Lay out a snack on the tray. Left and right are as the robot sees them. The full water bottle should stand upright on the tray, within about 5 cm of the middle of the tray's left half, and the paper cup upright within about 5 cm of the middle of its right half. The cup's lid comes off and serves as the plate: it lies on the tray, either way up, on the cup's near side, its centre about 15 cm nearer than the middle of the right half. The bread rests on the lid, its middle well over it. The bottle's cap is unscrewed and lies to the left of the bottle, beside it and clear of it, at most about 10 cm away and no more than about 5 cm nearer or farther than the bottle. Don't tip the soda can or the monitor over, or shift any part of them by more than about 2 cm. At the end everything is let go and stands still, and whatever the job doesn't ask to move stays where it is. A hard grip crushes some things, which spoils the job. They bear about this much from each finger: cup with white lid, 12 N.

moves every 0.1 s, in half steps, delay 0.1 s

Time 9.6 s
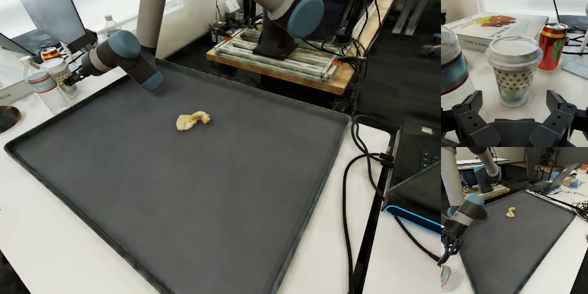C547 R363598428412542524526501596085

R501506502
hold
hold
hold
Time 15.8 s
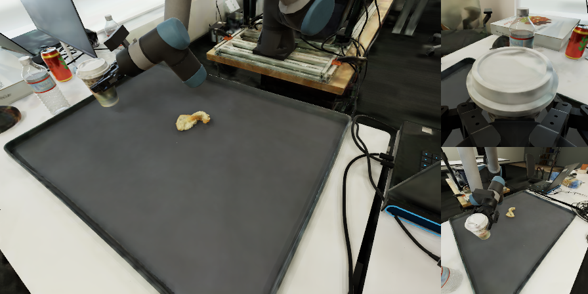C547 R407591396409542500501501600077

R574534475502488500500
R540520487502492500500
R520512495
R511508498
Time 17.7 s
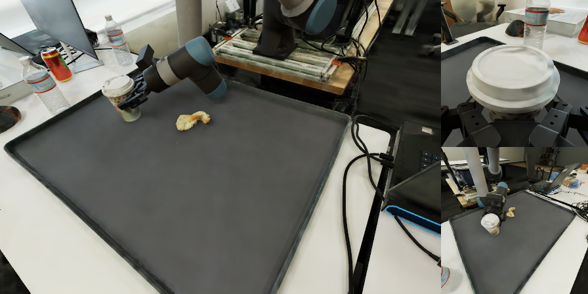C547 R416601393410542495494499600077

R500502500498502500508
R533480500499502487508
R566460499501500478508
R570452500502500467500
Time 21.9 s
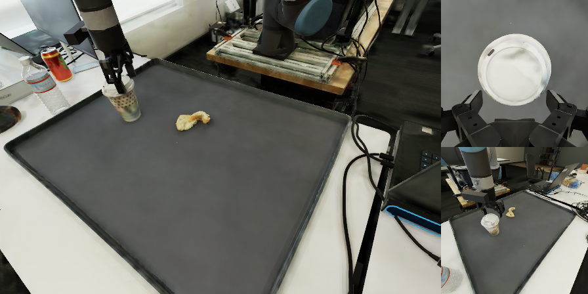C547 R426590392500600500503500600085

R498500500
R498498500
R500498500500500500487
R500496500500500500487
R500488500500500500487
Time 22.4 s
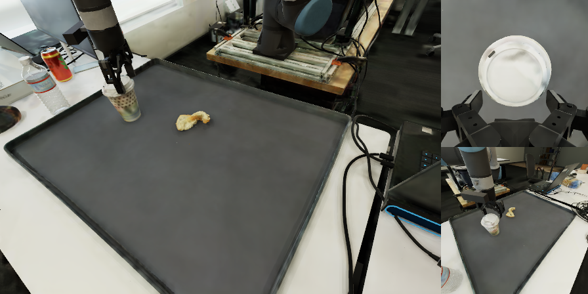C547 R426590392500600500504500600085

R500478500
R501456502500500500491
R503436505500500500491
R514426520500500500491
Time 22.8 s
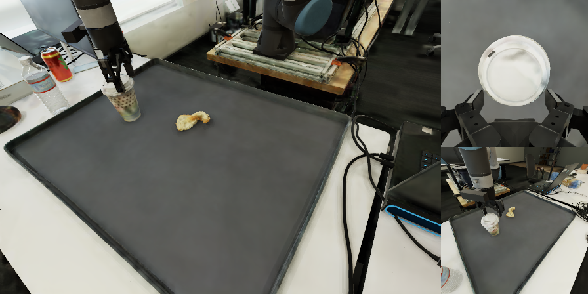C547 R426587392501600500504500600081

R525424535
R545418562
R561414587
R577408607
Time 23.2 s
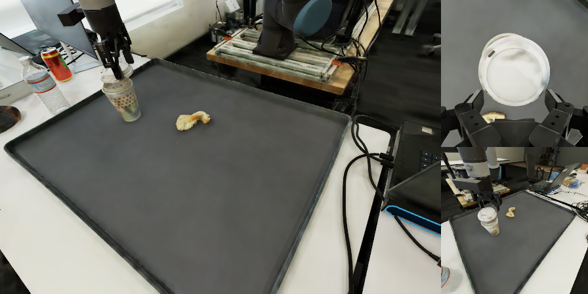C547 R429579396501600500504500600081

R587406618
R570428593
R550450566
R530472536
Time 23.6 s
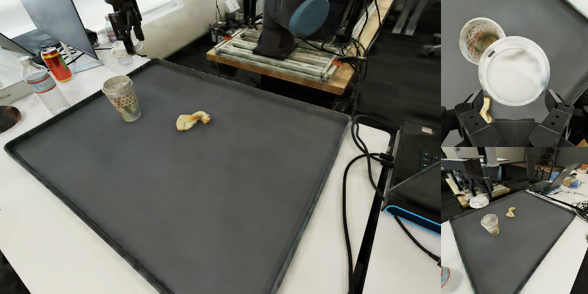C547 R437568409501600500504500600081

R518486519
R510494509
R507498506
R505500503
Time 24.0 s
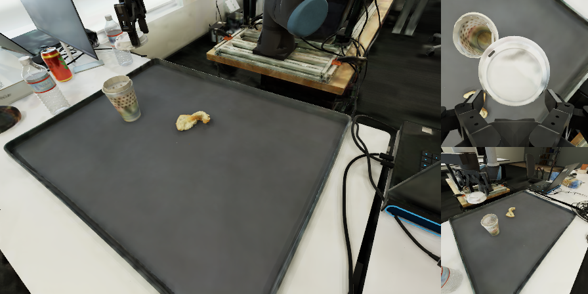C547 R440566412501600500504500600081

hold
hold
hold
hold
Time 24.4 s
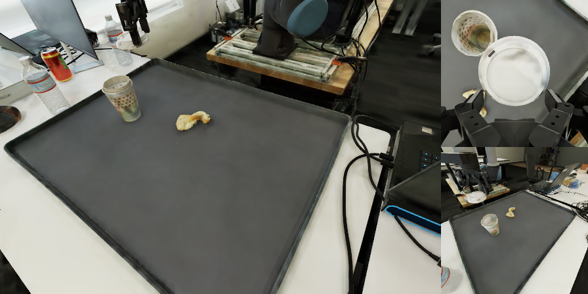C547 R440566412501600500504500600081

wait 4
R496514501
R494552507
R496604517
R503660530
R516702543
R532722553
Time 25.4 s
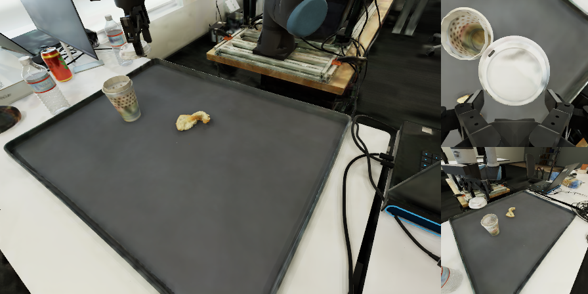C547 R440579414500600500504500600080

R548720557
R557694555
R553648544
R540598530
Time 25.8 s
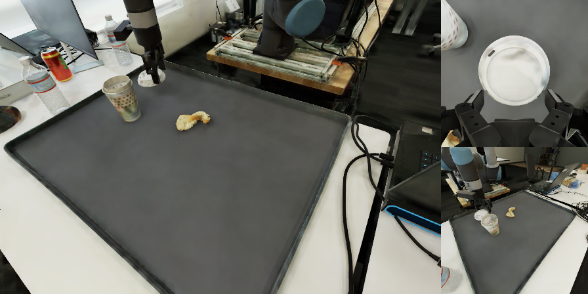C547 R444602420500600500504500600080

R526556519
R516530510
R509514506
R505508503
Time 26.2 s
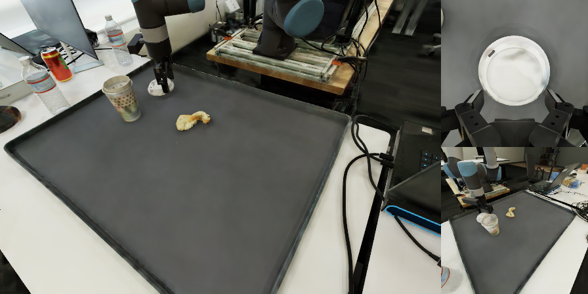C547 R447611422500600500504500600080

R503504503
R501504502
hold
hold
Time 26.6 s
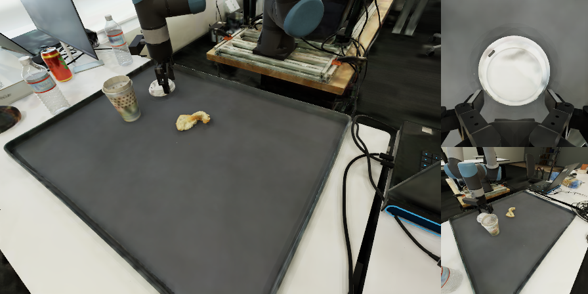C547 R448611423501600500504500600080

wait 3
R500510500
R500520500
R500528500
R500524500
R500518500
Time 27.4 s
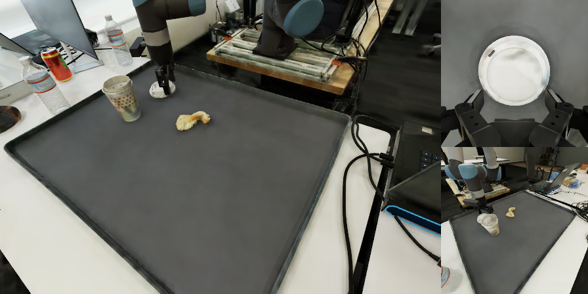C547 R448613423501600500504500600080

R500510500
R500506500
hold
R500500500500500502514
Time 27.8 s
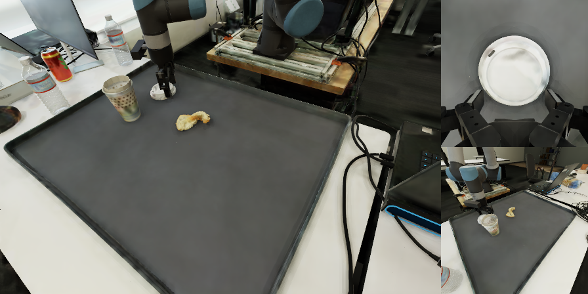C547 R448615423501600500504500600080

R500498500
R500456500
R500416498
R500420498
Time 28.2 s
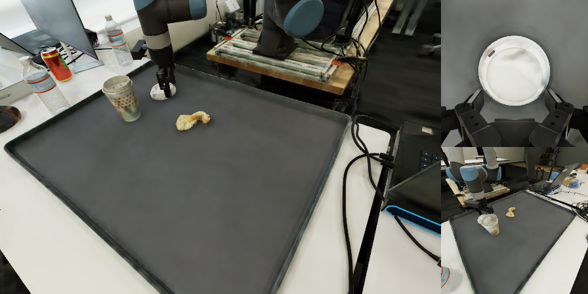C547 R448613423500600500504500600085

R498434500
R498456500
R498474500
R497484497
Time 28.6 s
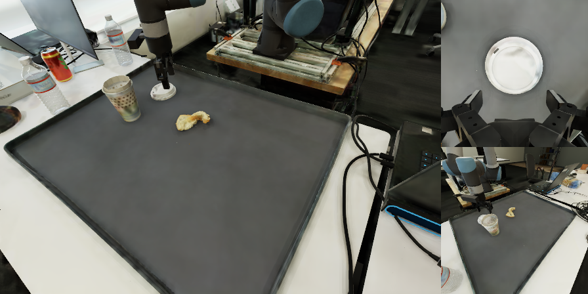C547 R448606423500600500504500600085

R496490499
R496492499
R496496499
hold
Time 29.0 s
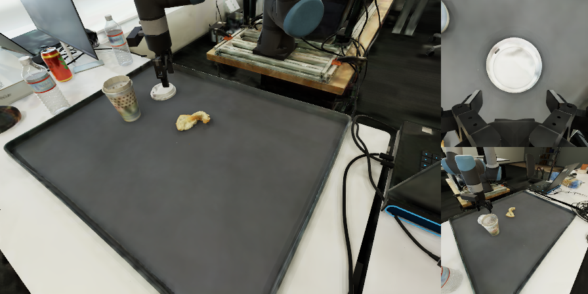C547 R448605423500600500504500600085

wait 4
R507500479500496498500
R528492427500484498500
R560484356500470498500
R600476292500454500500
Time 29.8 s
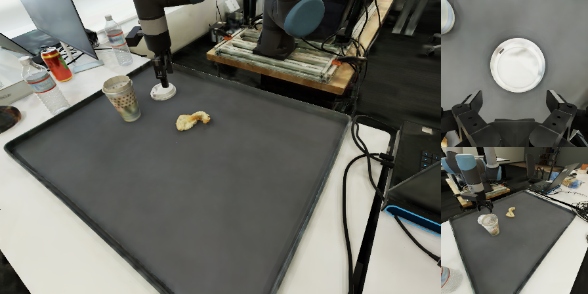C547 R449604418500600500500500600085

R591478320500460500500
R618476300500454500500
R630476309500456500500
R622478336500460498500
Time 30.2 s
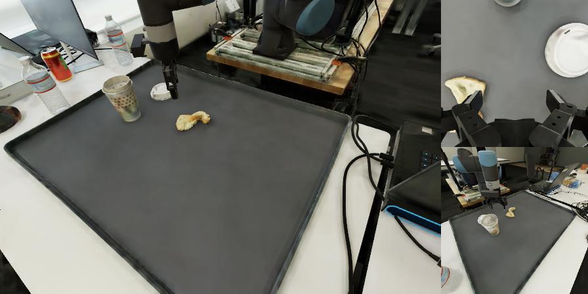C547 R461601394500600500481500598085

R595484381500472498500
R563492427500482498500
R536496461500490498500
R519500482
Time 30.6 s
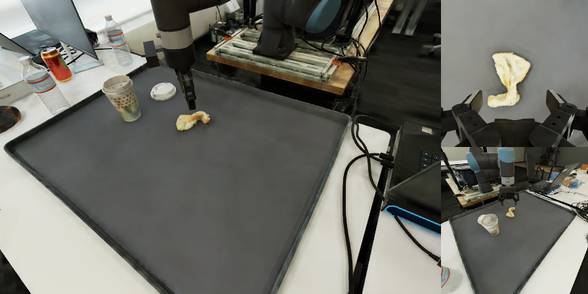C547 R472599380500600500470500595085

R510502492
R505502497
R502502499
hold
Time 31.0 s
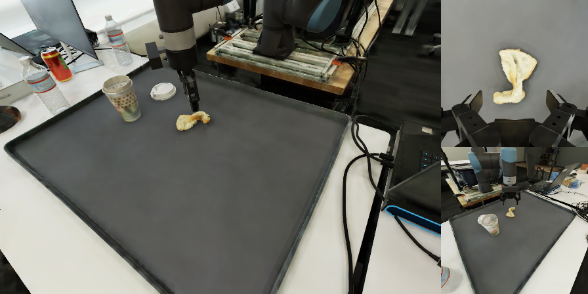C547 R473599379500600500469500595085

hold
hold
hold
R501512504500502502477
R504522507500502502477
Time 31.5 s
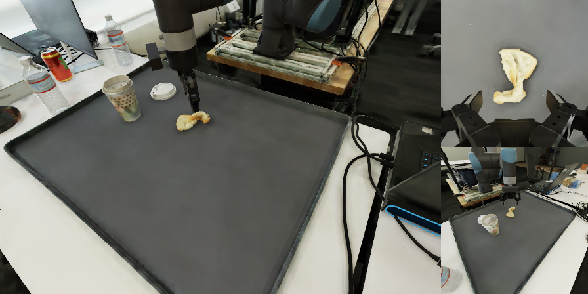C547 R473599379501600500469500595085

R505534512500502502477
R509542514
R507536514500502500485
R505538512
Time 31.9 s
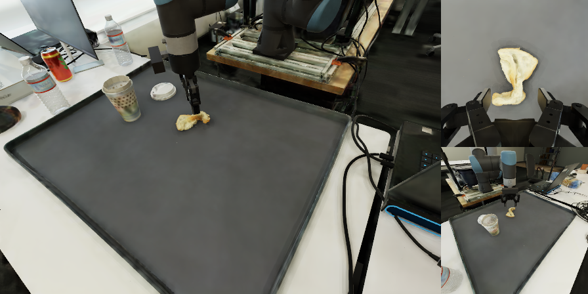C547 R474603380500600500470500595062

R504540509
R502544507
R502548507
R503540505
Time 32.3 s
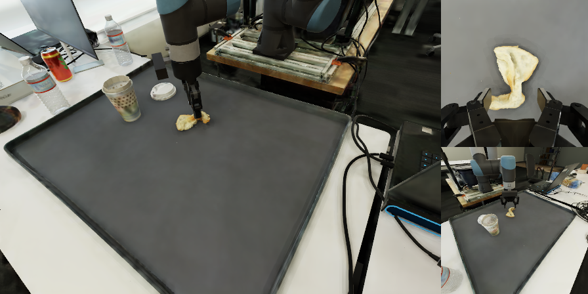C547 R474608381500600500470500595062

R501536504
R501530504
R501522504
R501516504
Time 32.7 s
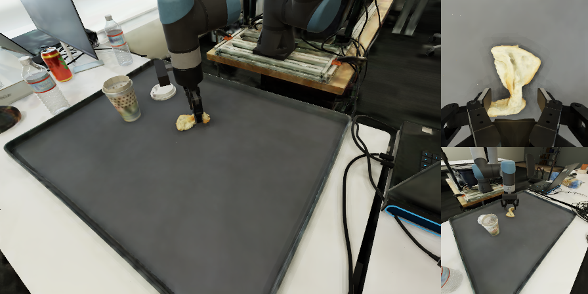C547 R474612381500600500470500595062

R501510504502500500460
R501506504502500500460
R501504504502500500460
hold
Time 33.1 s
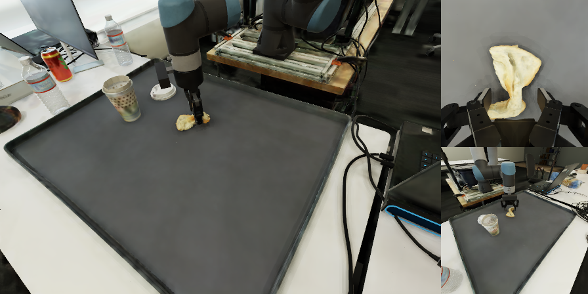C547 R474613381500600500470500595054

R501500502500500500460
R502498500500500500460
R502498500500500500474
R502496500500500500478
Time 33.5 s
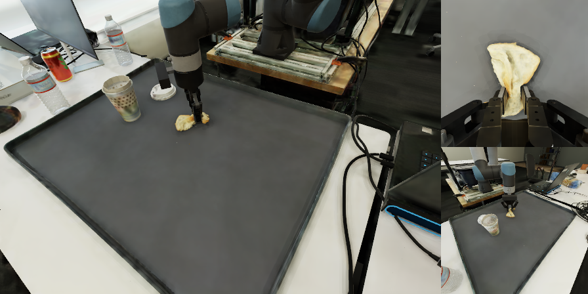C547 R474613381500600500470500595018

R500474502500500500482
R499452504500500500485
R490438522500500500485
R480432538500500500485
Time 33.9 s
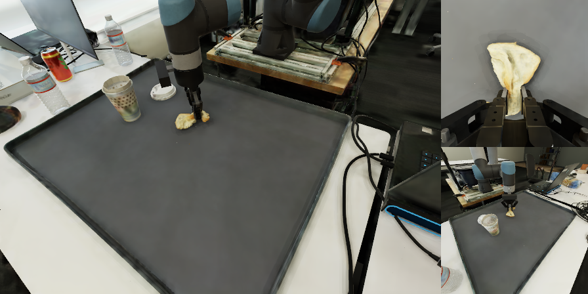C547 R474610382500600501470499595015

R463422569
R450416595
R443410616
R440406630
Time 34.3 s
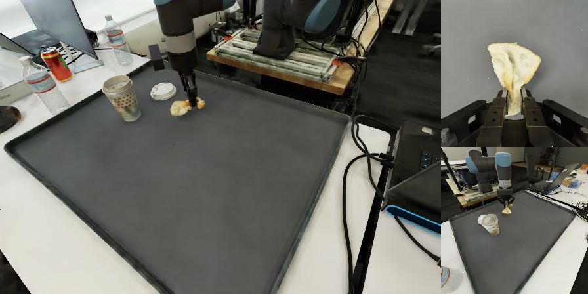C547 R471602389500600501470499595014

R453426602
R468448573
R481470543
R490484522
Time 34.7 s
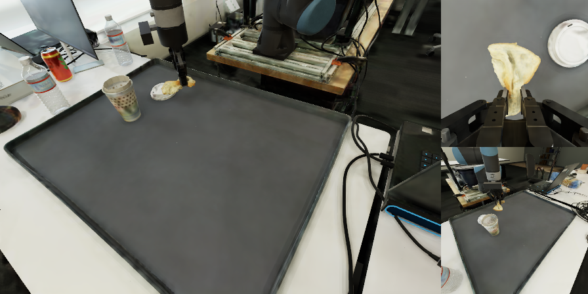C547 R465593402500600501470499595014

R495490511
R499494506
R500496502
hold
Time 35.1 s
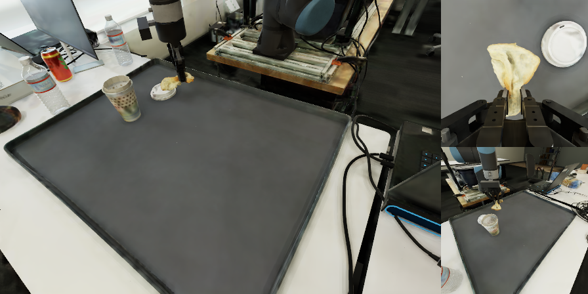C547 R464592403500600501470499595014

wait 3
R470516524498506500490
R408548583498516500490
R356580646500526500490
R369574635500522500490
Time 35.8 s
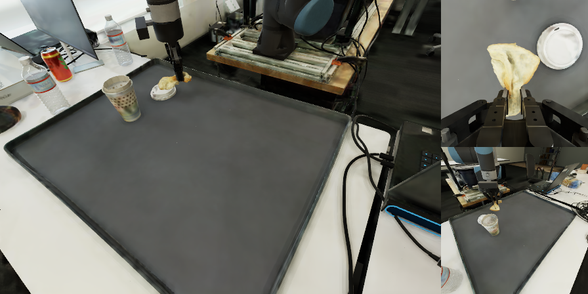C547 R458594409500600500474500596013

R378574639500522500490
R419550598500514500490
R448532563500510500490
R471518536
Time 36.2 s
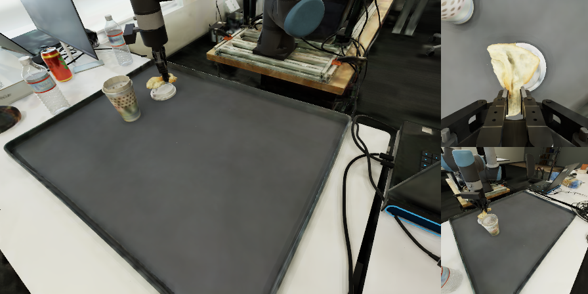C547 R445602424501600500482500598013

R483508519
R490504508
R493502504
R494502501
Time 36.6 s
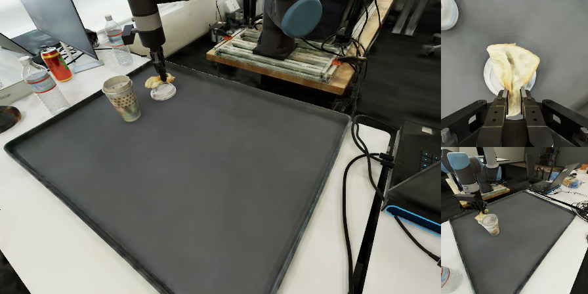C547 R443603426501600500483500599013

hold
hold
hold
hold
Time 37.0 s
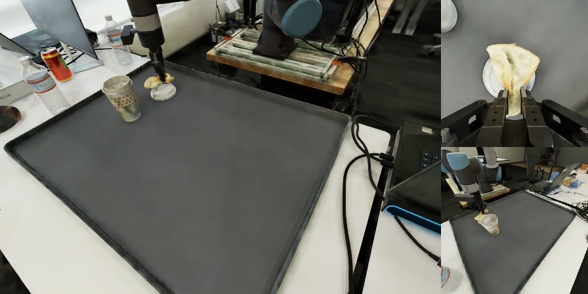C547 R443604426500600500483500599013

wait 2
R502512499
R502524499
R502530500
R504528501
R504520501
R504514501
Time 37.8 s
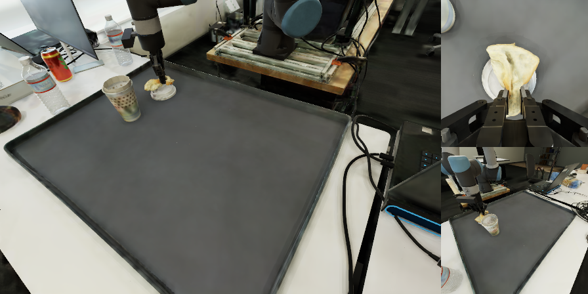C547 R442606426500600500483500599011

R504508501500500500489
R506506501500500500540
R506504501500500500540
R506502501500500500540
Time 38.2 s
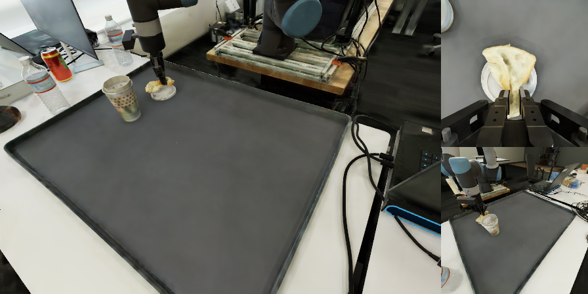C547 R442607426500600500483500599011

R504502501500500500540
R502474500500500500540
R500448500500500500530
R500422500500500500516
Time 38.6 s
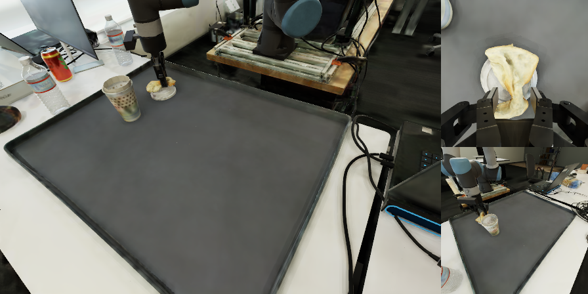C547 R443606426500600500483500599051

R496404499500500500509
R496420499500500500507
R496440499
R496462499
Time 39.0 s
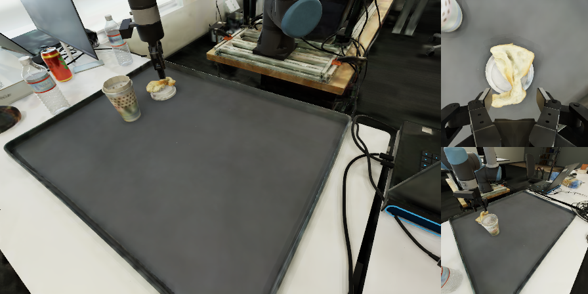C547 R443597426501600500483500599060

R494476499
R494486499
R494490499
R494492499
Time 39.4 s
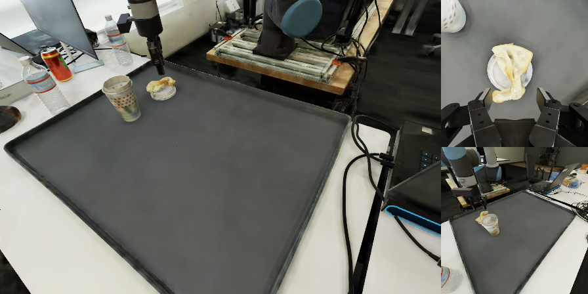C547 R443595426501600500483500599060

R496494499
hold
hold
hold
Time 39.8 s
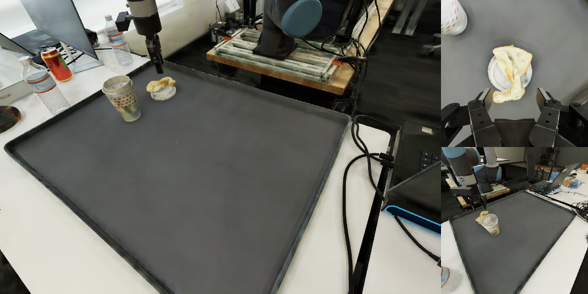C547 R443594426500600500483500599060

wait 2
R490500500501502502500
R461492499505506505500
R415478494511516513500
R361462487517526523500
R310446477521538532500
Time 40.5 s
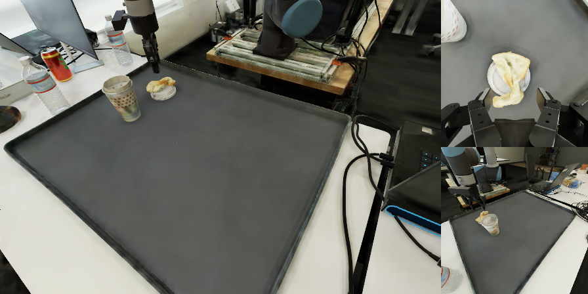C547 R437592426497600503487496599060

R268430464525548541500
R236418451525556549500
R290434458519544542500
R282428447515548547500
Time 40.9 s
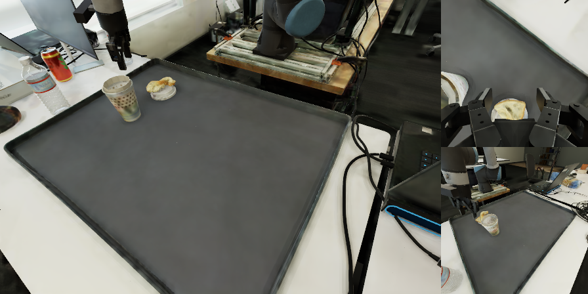C547 R409584421482597516508486599060

R283422437512552552500
R271412424510556560500
R274406414507560565500
R291408410503558564500
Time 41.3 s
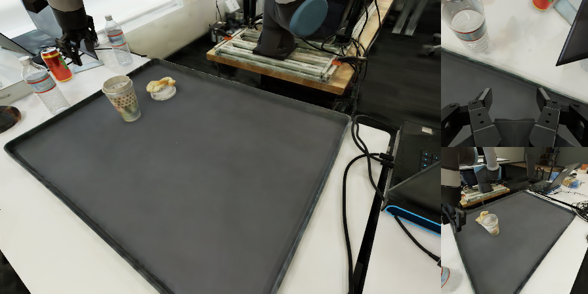C547 R386575415468591525529484595060

R321418414500552562500
R360432425498542553500
R399452441496532540500
R437472462498520526500
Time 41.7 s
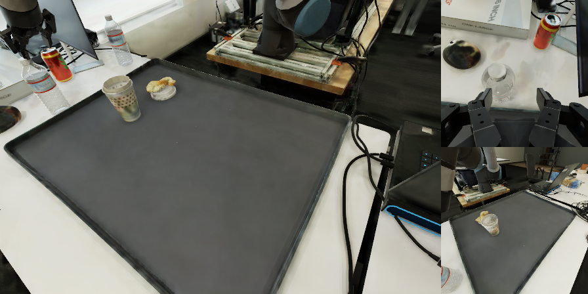C547 R364564405452581534551494586060

R464486477499512514500
R482496488499506506500
R491502494
R497506497
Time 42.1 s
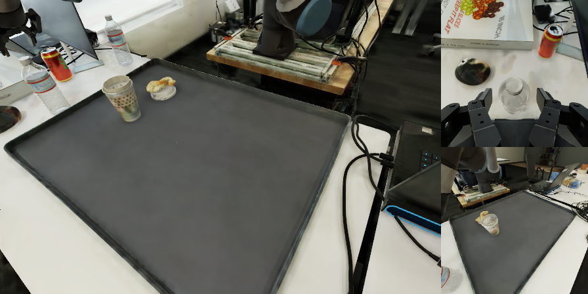C547 R358561401448577537557500582060

R498508500
R498508500
R500506500
R500504500
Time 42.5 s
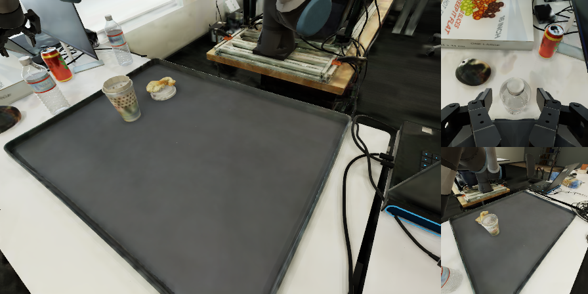C547 R357561401448577537558500582060

hold
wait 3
R495508505
R489518510
R484528515
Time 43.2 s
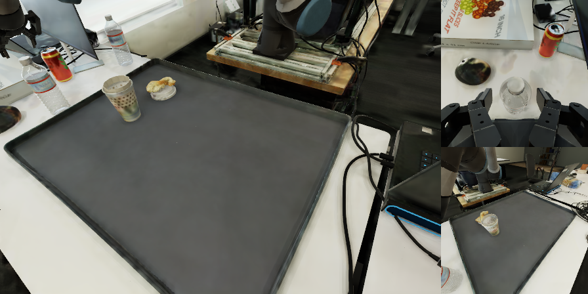C547 R357562401448577537558500582060

R479534520
R476538521
R476540523
R476540523
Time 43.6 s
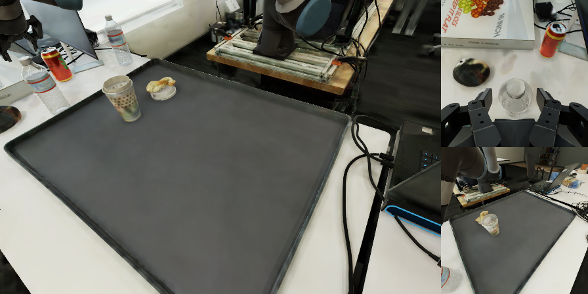C547 R355566403448577537558500582060

R474540523
R479532518
R482526514
R485520513
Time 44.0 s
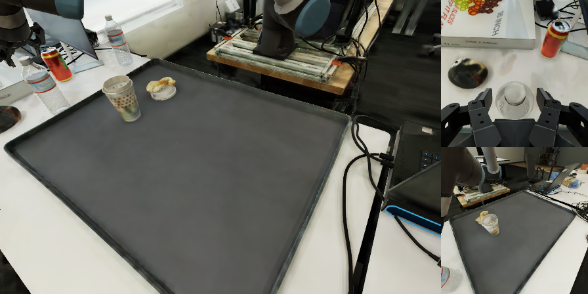C547 R353570405448577537558499582060

R489512510
R492508506
R495502505500500502460
R495500503500500502460
